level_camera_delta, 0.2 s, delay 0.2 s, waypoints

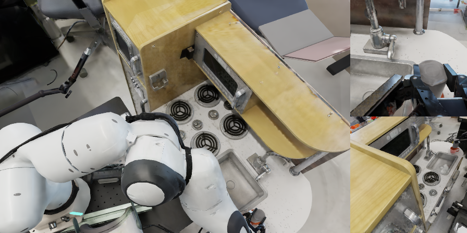R 302 1028 109, 65 42 63, 69 0 -72, 37. Camera 1149, 0 90 44, 100 0 0

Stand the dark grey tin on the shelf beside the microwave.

R500490510500498500464
